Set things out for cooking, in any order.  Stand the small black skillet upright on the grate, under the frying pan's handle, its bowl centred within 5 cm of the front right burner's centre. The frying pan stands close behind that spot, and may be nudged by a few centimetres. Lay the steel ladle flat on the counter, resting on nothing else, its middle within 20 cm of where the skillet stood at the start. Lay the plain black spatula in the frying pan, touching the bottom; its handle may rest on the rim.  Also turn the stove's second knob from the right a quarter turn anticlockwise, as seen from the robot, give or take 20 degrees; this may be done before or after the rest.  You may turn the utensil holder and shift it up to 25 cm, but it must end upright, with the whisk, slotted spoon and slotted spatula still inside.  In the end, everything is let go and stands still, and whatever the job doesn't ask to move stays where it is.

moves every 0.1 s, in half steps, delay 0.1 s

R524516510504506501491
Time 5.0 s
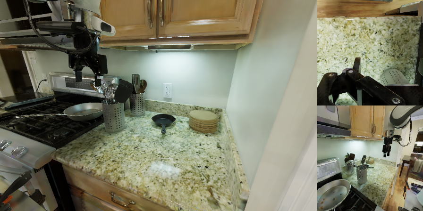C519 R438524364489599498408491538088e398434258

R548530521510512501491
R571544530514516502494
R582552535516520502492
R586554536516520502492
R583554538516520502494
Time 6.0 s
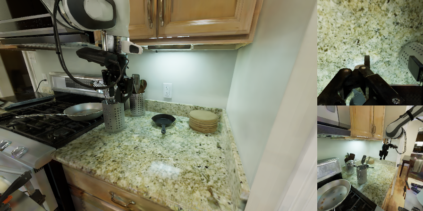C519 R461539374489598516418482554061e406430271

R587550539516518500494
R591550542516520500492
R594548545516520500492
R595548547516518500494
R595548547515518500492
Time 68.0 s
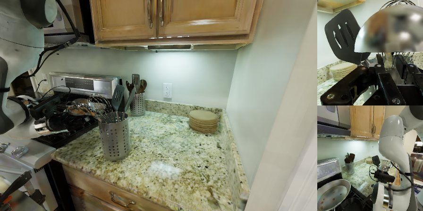C519 R438552371597477503507518402026e405460345

R510496502496494501500
R506498501
hold
hold
hold
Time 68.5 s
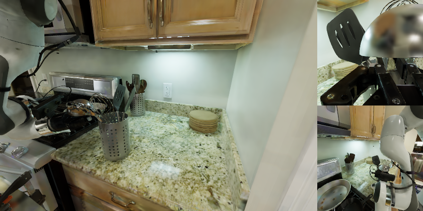C519 R440552371597478506510516402026e406459345

hold
hold
hold
hold
R500500500502502500474
R500500500502502500474
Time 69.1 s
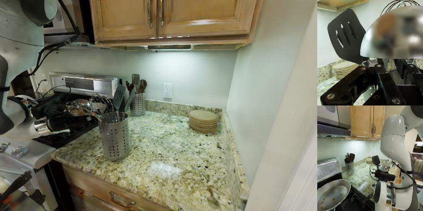C519 R440552371597478506510516402023e406459344

R500500500502502500477
R500500500502502500484
R500500500500502500484
R500500500500502500484
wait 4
R495490497
R491480494
R480458489502502500490
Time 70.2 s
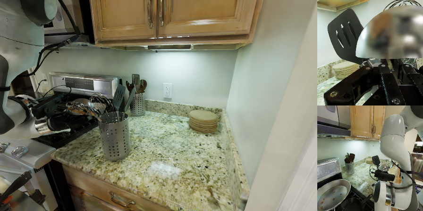C519 R440552372597478505509516402017e406457343

R473436485
R464414480
R460398478500500498490
R459388473
R460382471501500496490
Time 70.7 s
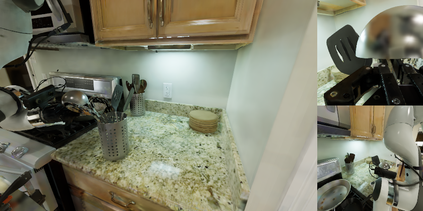C519 R434540370598480502506518402017e403450335

R460376469501502496490
R463372468503502497490
R465366468503504497490
R465362466503504497490
R465360466504506499490
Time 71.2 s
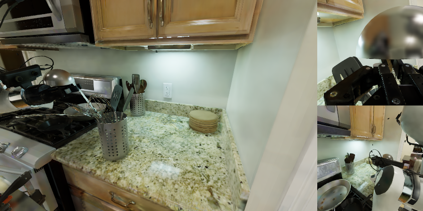C519 R426520367598480498502519402017e398439317

R466360464504506499490
R476398471
R485438478
R493472486
R501492490
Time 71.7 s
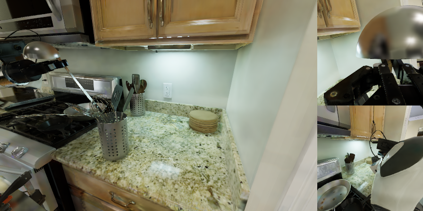C519 R421502364598481495499522402017e394432299

R502498492
R502500492
R500498492
R500498494
R499496496
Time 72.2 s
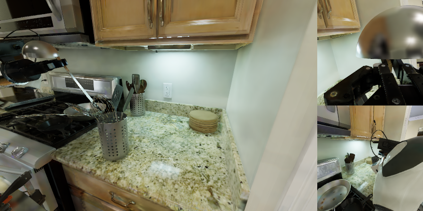C519 R421503363598480495499521402017e394432298

R500496498
R500496500
hold
hold
hold
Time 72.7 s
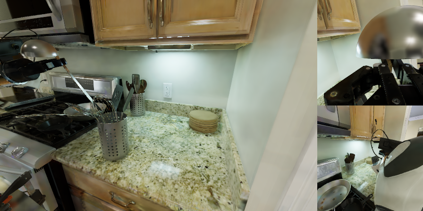C519 R421502362598480495500521402017e394432296

hold
R507498512509500513490
R513496524518502527490
R518488534526504537490
R519480538530504543490
R521476540532506543490
R523478541534506544490
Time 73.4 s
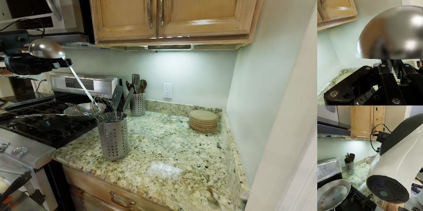C519 R424502368600501494494533406017e393431287

R526482542532506545490
R529486540532508545490
R534488537532508545490
R536490536530508543490
R543494534530510543490
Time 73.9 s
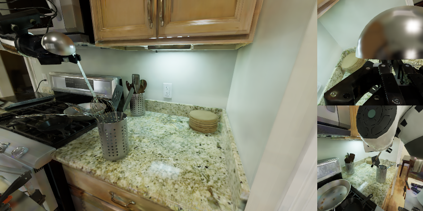C519 R429500375595532495479548415017e394431273

R548498531530510543490
R555504526528512542490
R560506524528512542490
R567512519528514542490
R573516514526516542490
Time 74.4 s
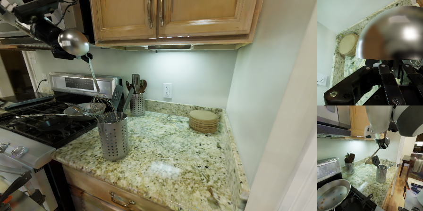C519 R438499380581558499459556428017e396432265

R582524509526516542490
R588530502525518541490
R594536495525518539490
R597540492523518539490
R575536490516514527490
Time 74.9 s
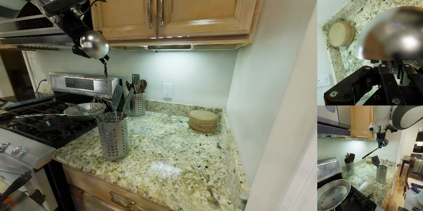C519 R452502382564576504440554441017e398433261

R573536488514514526490
R573540488513516528490
R566538490512514526490
R577540489513516528490
R583542490513516530490
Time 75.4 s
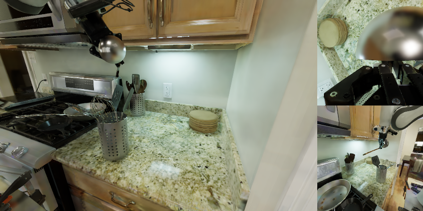C519 R466506380548587511424547454017e401433259

R574542492510514525490
R580550495510516527490
R582556500511516530490
R576556503508514527490
R583562507508514527490
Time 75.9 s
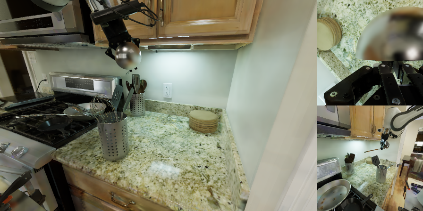C519 R479511378531593519413536466017e406433260

R584566511506516526490
R585568515505516528490
R583578521501514527490
R579586528500512525490
R576592534500510525490
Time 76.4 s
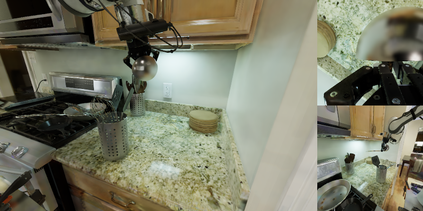C519 R491520378516595526405522476017e412431268

R560576532496508517490
R556580533494506515490
R550586538492506515490
R550598540492506515490
R544584532491504510490
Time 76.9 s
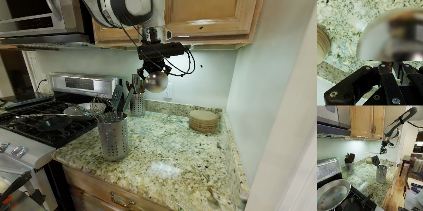C519 R499532383504596529403510480017e418431283

R541590533487504509490
R536596536487502509490
R537606540487502511490
R531592533488502507490
R533598531485502509490
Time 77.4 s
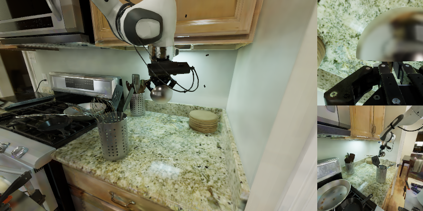C519 R503543388499596528402505481017e422433297

R533602533485502509490
R532610535487500511490
R526596527487500511490
R524604527486500513490
R522608528488500515490
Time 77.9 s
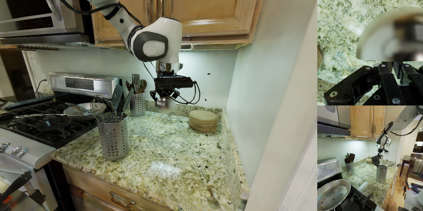C519 R508557394497597525402501482017e426439314

R523616533487500517490
R518600525488500515490
R518606527488500515490
R515612531489500518490
R516620533489500520490
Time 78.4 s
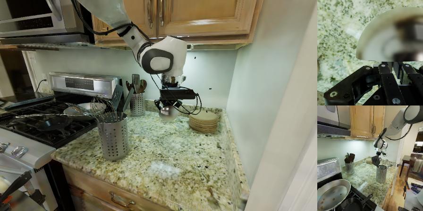C519 R511569398493597522402497483017e431446325

R513606524489500518490
R511608521492500516490
R505606520492500515490
R501602519494500515490
R500598515494500515490
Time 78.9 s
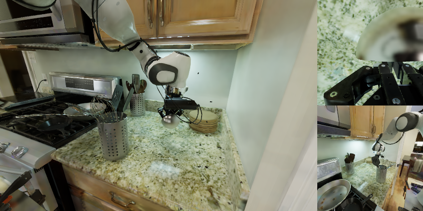C519 R514582403489597520402492483017e437456334

R498582510495500513490
R497574505495500513490
R493568504495500513490
R491566502495500511490
R489566501495500511490
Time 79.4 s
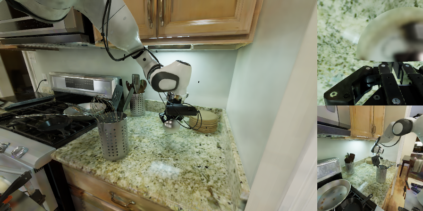C519 R515589405488597519402491483017e439461338

R490564499495500511490
R492564500495500511490
R492564500497502512490
R492562498497502512490
R491558496498502510490
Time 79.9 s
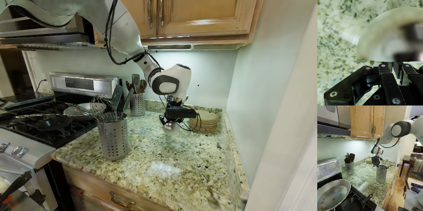C519 R515592406487597519402490483017e440463339

R491552496496500509490
R491548496496500509490
R491544496496500509490
R491544496496502509490
R489546493496502509490
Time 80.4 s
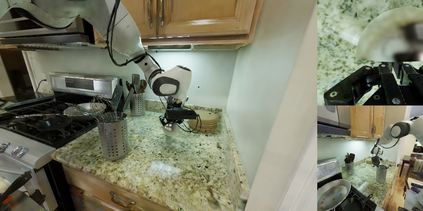C519 R515594407487597519402490483017e442465340

R491542494496502509490
R493530494498502508490
R496512499
hold
R497490503
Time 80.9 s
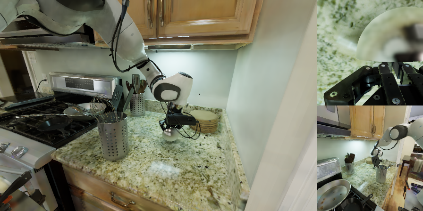C519 R514600405483597517402486483017e444468341

R496492501
R496496499
R497496497
R497496497
R497496497
R497496497
R497496497
R497496497
R497496497
R497498497
R495498497
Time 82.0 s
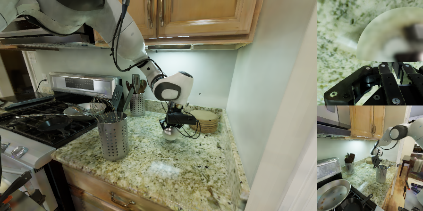C519 R515599406483597518402486484017e444468341

R495500497
R495500497
R497500497
hold
hold
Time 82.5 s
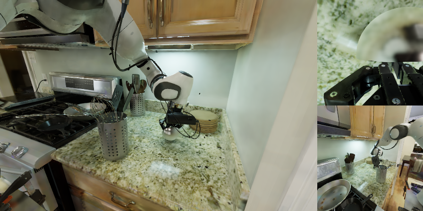C519 R514599406483597518402485484017e444467340

hold
hold
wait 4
R502502499499498498514
R502502499499498498514
R502502499499498498514
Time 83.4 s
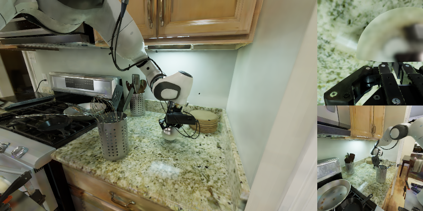C519 R514599406482597518402485484024e444467340

R504502499499500498506
R505502497
R505502497
R505502497
R502504499
R502504499
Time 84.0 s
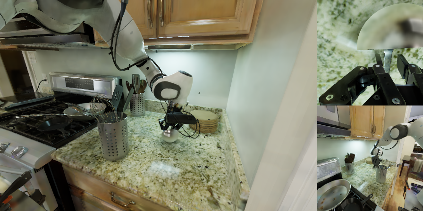C519 R514598406483597517402486484030e443467340

hold
hold
hold
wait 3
R506458501
R512414501
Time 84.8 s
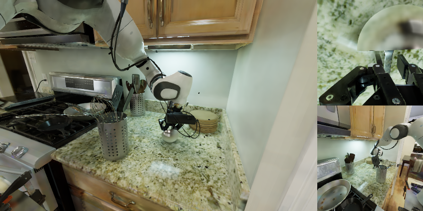C519 R514599405484597517402486484030e443465339

R513372499502500500500
R505346495505502505500
R482346466512508509500
R461360441518516511500
R434382411524522512500
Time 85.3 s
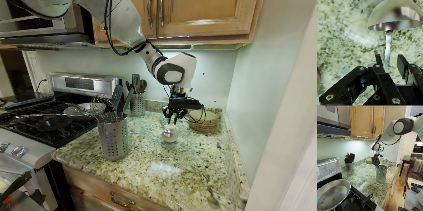C519 R519578405487597520401490487030e440457333

R415394398528526513500
R400396404530526514500
R390394412530524512500
R383386431528520513500
R380380445525516515500
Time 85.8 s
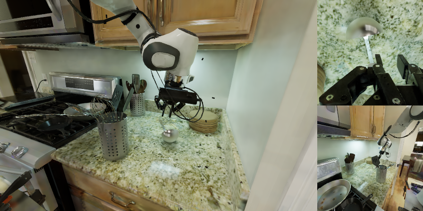C519 R506559388485592535401484501030e429439310

R378374459522514518500
R381374466520510518500
R380374467518508519500
R378374469515506520500
R378374469515506520500
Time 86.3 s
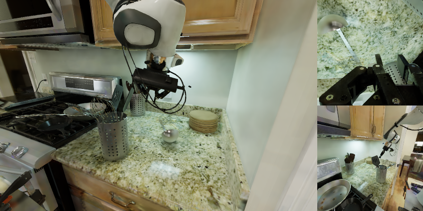C519 R488538382480586547404473508030e417431285

R378372467513506520500
R410406471511504515500
R444440476508502508500
R472470480
R485488486
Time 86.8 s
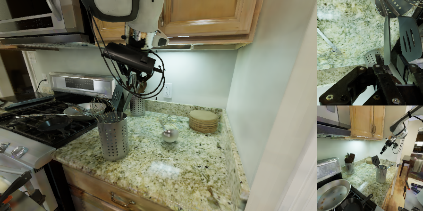C519 R474523379475581553407466509030e409431267

R492492492
R495492495
R497490495
R497490497
R499490498
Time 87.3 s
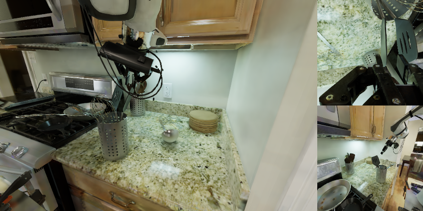C519 R473523378475581553407465509030e407431266

R500492500
R501496502
hold
hold
hold
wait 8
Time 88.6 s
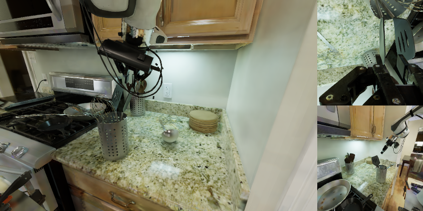C519 R473522378474581553407465508030e407431265

hold
hold
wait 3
R490522516498500500500
R481544534494502499500
R478558544495504497500
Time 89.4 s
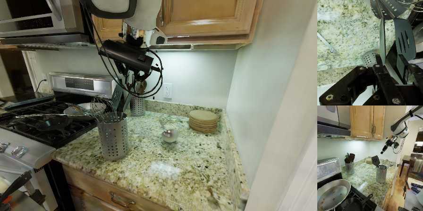C519 R472523378474581552407465508030e408431267

R482566547497506497500
R487564542499506498500
R492558531500506498500
R496548524501506496500
R497538518503506495500
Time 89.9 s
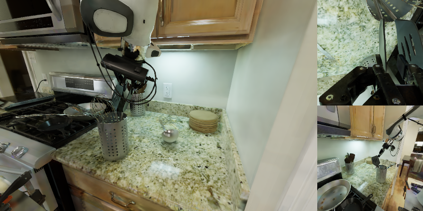C519 R468533386473583549407465509030e411430274

R498532514503504495500
R499528510503504495500
R500526508503504495500
R500520506505504495500
R500520506505504495500
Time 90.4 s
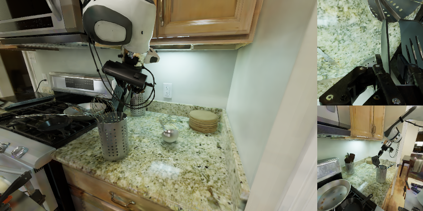C519 R467538389474583549407465510030e413430278

R500522506505504497500
R501520502503504497500
R502516500503504495500
R504512499503504495500
R504508499503504495500
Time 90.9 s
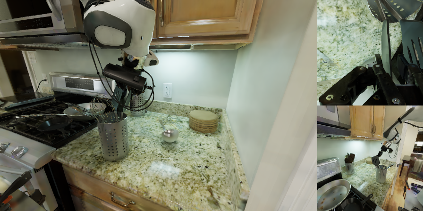C519 R467539390474583549407465510030e413430280

R505508497503504495500
R505508497503504495500
R501508496
R499504498
hold
